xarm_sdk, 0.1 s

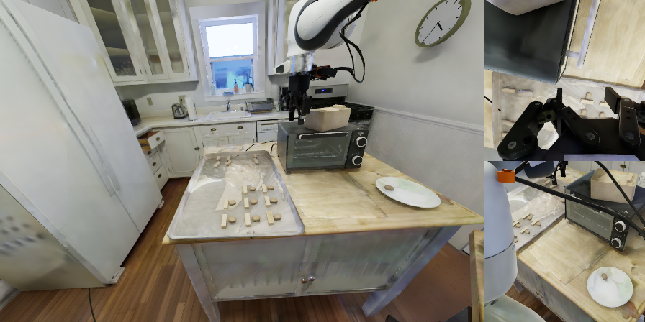R 639 -59 275, 0 -4 -100, -89 45 -1, 66. Camera 298 483 428, 71 -53 -47, -63 -78 -7
arm.set_servo_cartesian([638.5, -58.5, 274.9, -179.1, -1.9, -116.7])
arm.set_gripper_position(635)

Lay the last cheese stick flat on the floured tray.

arm.set_servo_cartesian([639.0, -91.4, 303.8, -180.3, -0.1, -114.3])
arm.set_gripper_position(639)
